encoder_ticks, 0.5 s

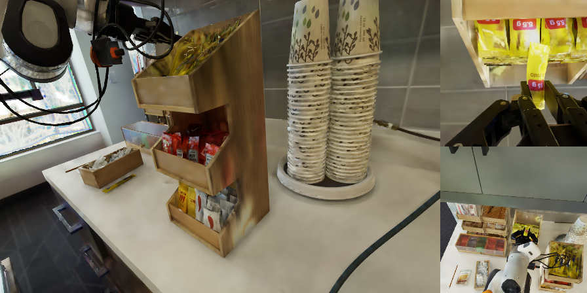R joints -24 -26 21 -152 -1 200 10, 585 -24 383, 94 -12 -33, 13 99 0, 22. Camera 197 -513 324, 66 65 -37, 66 -74 -13
1780,1755,2285,318,2036,4318,2166,22

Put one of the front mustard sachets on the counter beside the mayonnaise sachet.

1828,1692,2242,279,2023,4277,2176,0
